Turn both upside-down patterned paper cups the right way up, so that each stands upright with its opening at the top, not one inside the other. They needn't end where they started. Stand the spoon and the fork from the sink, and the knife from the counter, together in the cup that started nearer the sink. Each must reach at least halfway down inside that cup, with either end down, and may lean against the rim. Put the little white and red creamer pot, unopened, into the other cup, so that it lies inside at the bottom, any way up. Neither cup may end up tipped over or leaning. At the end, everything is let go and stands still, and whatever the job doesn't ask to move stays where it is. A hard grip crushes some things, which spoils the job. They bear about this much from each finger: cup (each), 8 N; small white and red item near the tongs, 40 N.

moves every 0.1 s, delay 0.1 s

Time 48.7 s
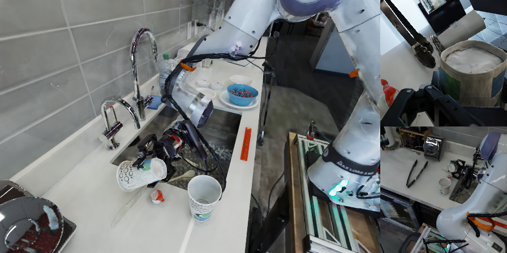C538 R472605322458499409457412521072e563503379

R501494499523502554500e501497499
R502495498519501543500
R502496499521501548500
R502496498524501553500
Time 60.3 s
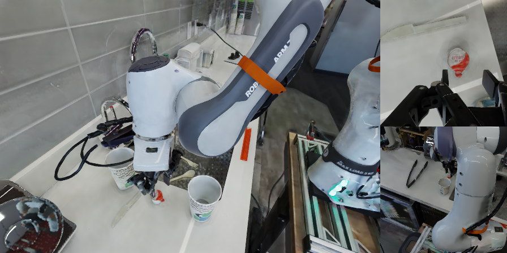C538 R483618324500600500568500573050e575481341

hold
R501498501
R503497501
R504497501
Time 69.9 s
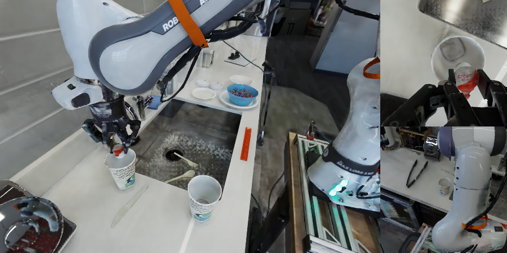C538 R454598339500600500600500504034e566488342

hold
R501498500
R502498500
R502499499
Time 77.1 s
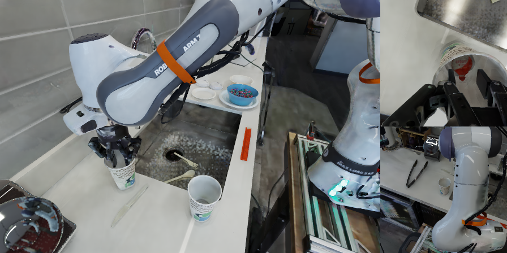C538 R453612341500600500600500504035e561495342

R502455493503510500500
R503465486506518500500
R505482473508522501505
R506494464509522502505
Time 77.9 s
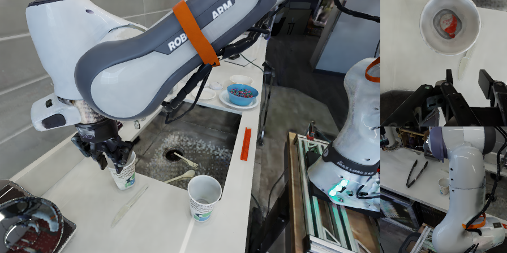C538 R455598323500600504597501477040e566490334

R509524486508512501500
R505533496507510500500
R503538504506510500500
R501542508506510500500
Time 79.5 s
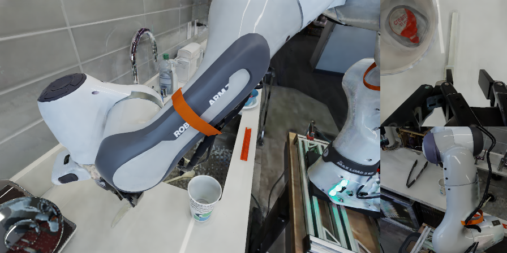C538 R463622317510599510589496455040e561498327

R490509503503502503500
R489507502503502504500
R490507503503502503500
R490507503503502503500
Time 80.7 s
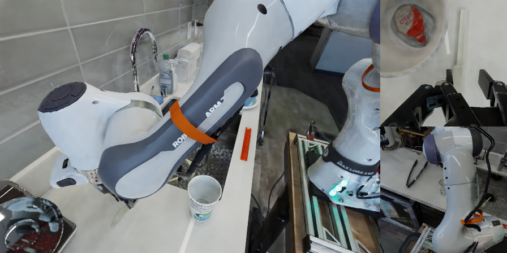C538 R461624317507599512588500453040e559500327

R502499500
R502499500
R502499500
R502499500
R502499500
R502499501
R502499501
R502499501
R502499501
R502499501
R502499501
R502499500
R500502501
R499504501
R498505501
R497507502
R496510501
R495511501
R494513500
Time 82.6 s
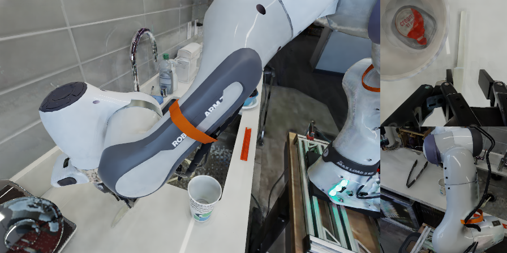C538 R461625318507599512588500452040e559501327

R493515500
R492514499
R491514499
R490515498
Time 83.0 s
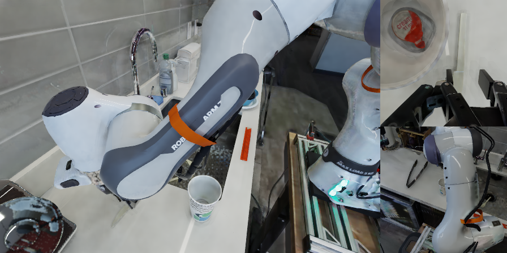C538 R461627319508599513588499452040e558501327

R490514498
R490515498
R489515498
R489514497
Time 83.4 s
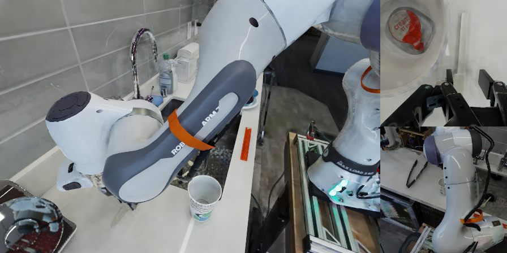C538 R461629319508599513588499452040e558503327

R489514497
R489515497
R490514497
R490514497
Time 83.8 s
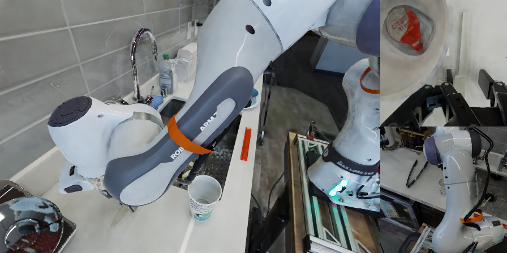C538 R461631319508599513588499452040e557504327

R490514497
R489514497
R489514497
R489514497
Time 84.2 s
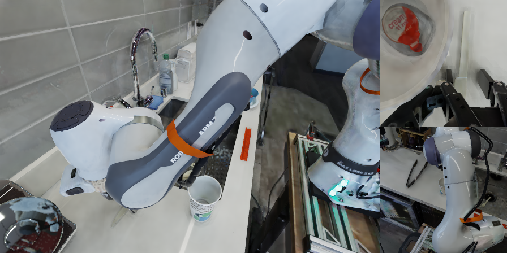C538 R461633319508599513588499452040e556505327

R490516497
R490518498
R491520498
R500500500500500500500
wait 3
R500500500500500500460
R500499500500500500460
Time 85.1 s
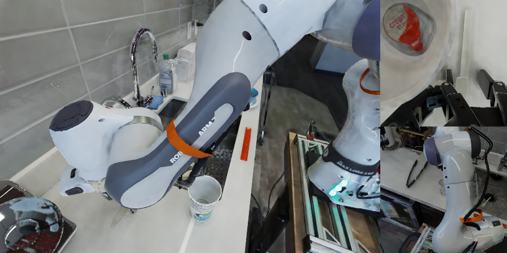C538 R461633319508599513588499452037e556505327

R500499500500500500464
R501499500500500500474
R501500500500500500484
R501500500500500500486
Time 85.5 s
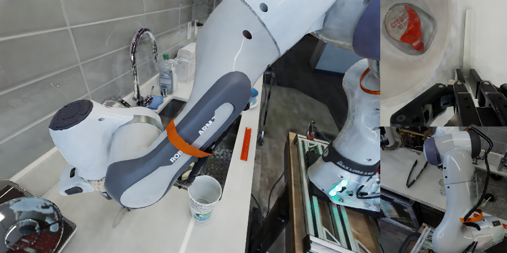C538 R461633319508599513588500452014e556504327

R501493500500500500486
R501487500500500500486
R501469500
R502454500
R503459501
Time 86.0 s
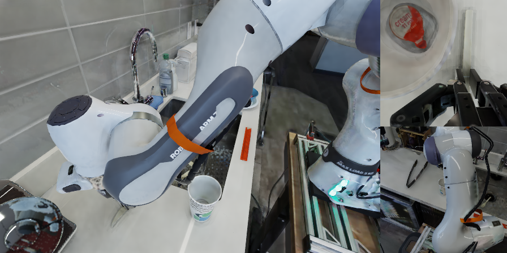C538 R460629319507599512588500452014e557503327

R504471501
R506487502
R506498502
R505501502
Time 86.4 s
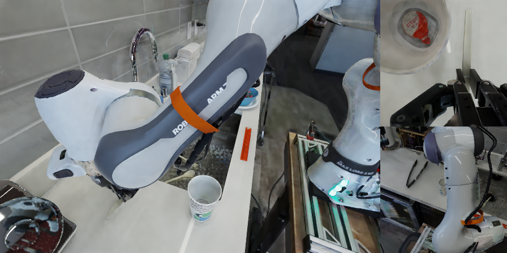C538 R460620318507599512588500452014e560498328

R503500501
hold
R500498501
R499498501
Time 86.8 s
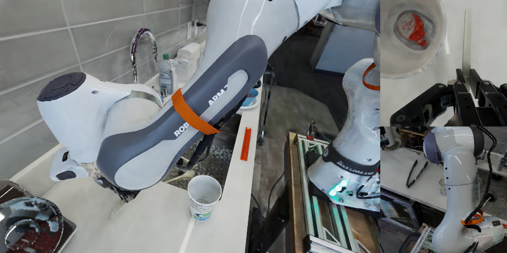C538 R461621318507599512588499452014e560498328

R499498502
R499498501
R499499501
hold
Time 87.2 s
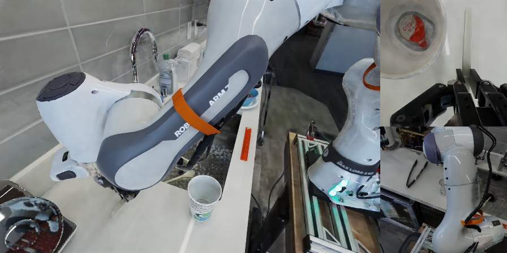C538 R461621319508599513588500452014e560498328

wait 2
R500494499496499501490
R500488498492498502490
R505477497485497505490
R512468494477496507490
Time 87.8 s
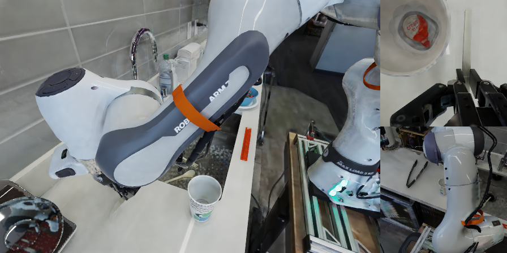C538 R461618319506599510589499455014e562495330

R521461492472496508490
R529456492470495509490
R536455491471495509490
R541455490471495510490
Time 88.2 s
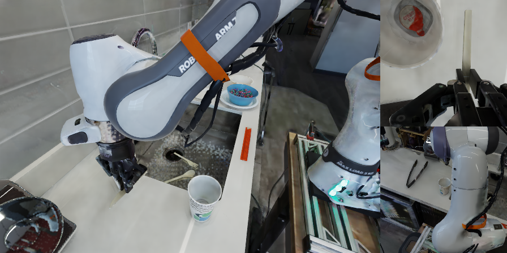C538 R464608318501599487592493461014e568487337

R546457490472496510490
R548458491473496511490
R552461493474497512490
R554462494474497512490
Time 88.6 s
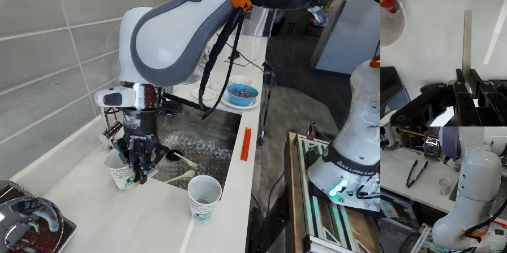C538 R477594314495589455595491470014e583475345

R556466494476498510490
R554469495478499510490
R545475496482500508490
R544479496482500509490
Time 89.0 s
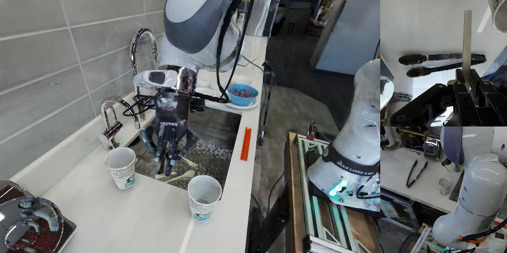C538 R490586313491577437597492476014e595469347

R545481496481501509490
R539484497483501508490
R540489500481502509490
R541492500478502510490
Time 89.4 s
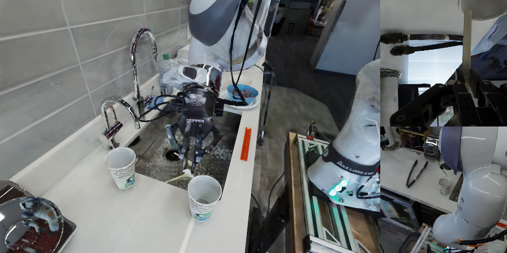C538 R503581310488564424598494480014e604466347

R531507502480503509490
R520522506484503508490
R508535508490504505490
R499540508494504503490
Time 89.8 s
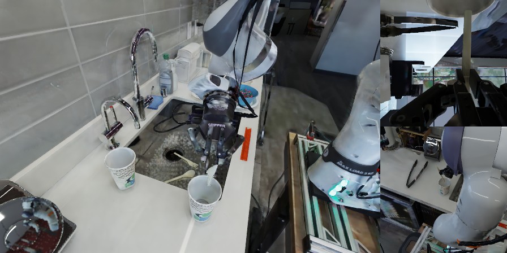C538 R514583310485548414598499482014e605466349

R494536507496503501490
R491532507498503501490
R489528508498504501490
R487525508499504501490
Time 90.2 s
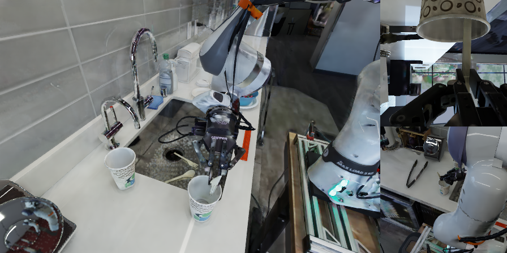C538 R517593311485545412598499483014e598468351

R486523509499504501490
R486521509500504501490
R486518508500504501490
R487517508500505501490
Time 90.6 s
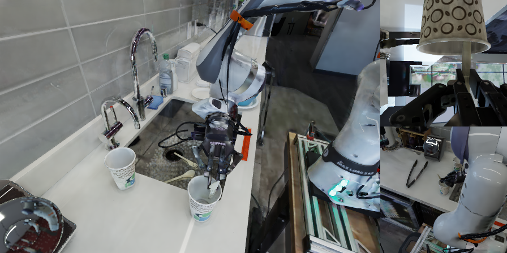C538 R517598312485544412599499483014e593470353

R487516508500505501490
R488517508500505501490
R488517508500505501490
R488515508501504500490
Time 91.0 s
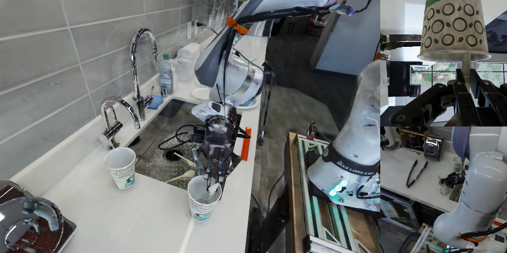C538 R517600312485544411599499483014e591471354

R487512508501504500490
R487510507501504500490
R488509507501504501490
R489508507501504501490
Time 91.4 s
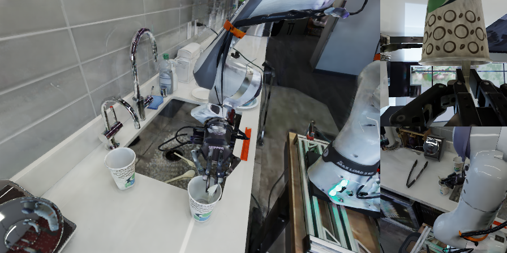C538 R516602312485544411598499483014e589472354

R489508507501504500490
R491507506501504500490
R493506503
R496504501
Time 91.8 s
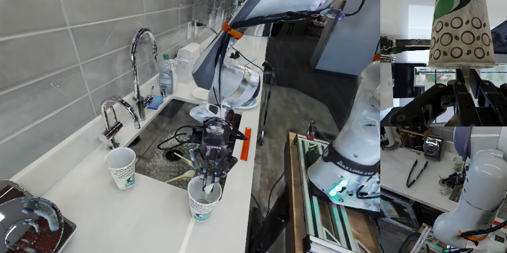C538 R514603314482544412598499480014e588473355

R499501499
hold
R500498499
R500498499
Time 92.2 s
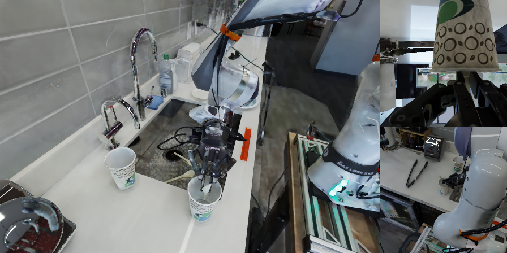C538 R513604314481544412598499479014e587473355

hold
hold
hold
hold
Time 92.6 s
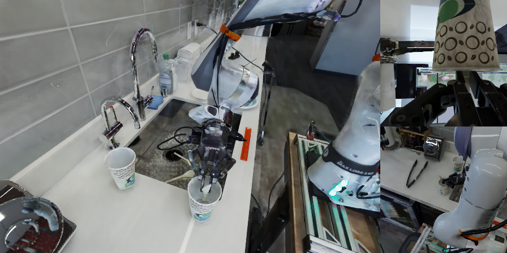C538 R513604314481544412598500479014e587473355

R501499500500500500518
R501498500500500500518
R501498500500500500518
R501498500500500500508
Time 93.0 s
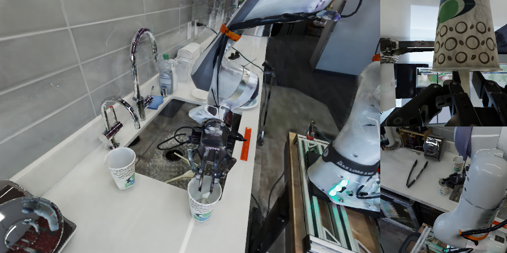C538 R513604314481544412598500479032e587473355

R501498500
R501498500
R501499500
R502499500
R502499500
R502500500
R502500500
R502500499
R502500500
hold
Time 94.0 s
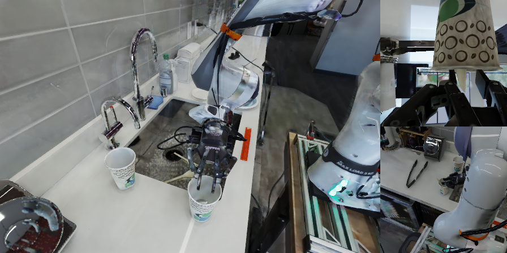C538 R513604314481544412598500479032e587473355

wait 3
R502495509
R504491517
R506487525501503497500
R508485528502506493500
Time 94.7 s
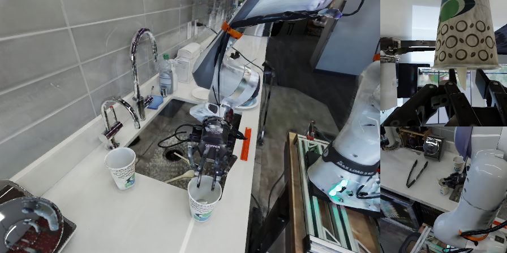C538 R513603317479545413597500477032e590472355

R509485523505511488500
R509486516507515485500
R509488511511517483500
R507487507513518483500
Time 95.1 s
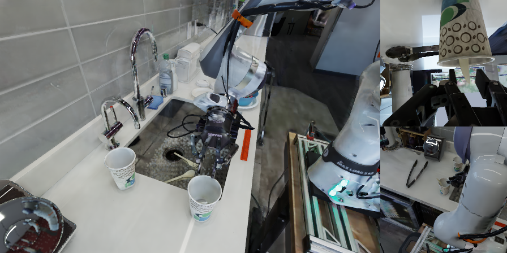C538 R514600324474551418593491465032e596469354

R505487505515518484500
R504486505516518485500
R503488508516518486500
R503490510517518486500
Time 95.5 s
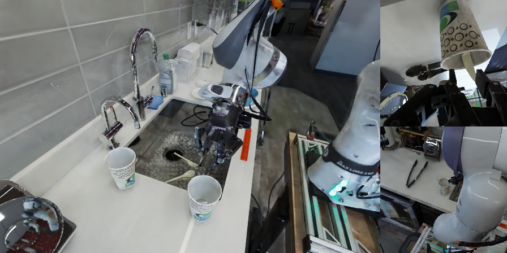C538 R514596327469568434581483444032e610465347

R502493514518517486508
R501496516518517486508
R499500520517517486506
R497504523517517486500
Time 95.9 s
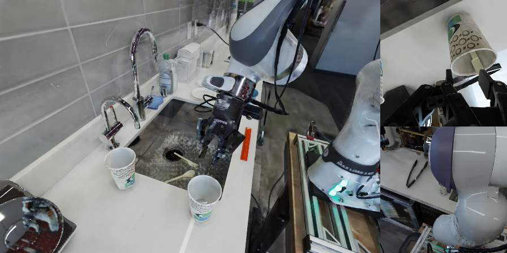C538 R514595332469583453567485428040e618464343

R495510527516518486500
R493515531515519485500
R491521535513520485500
R488528538512520485500
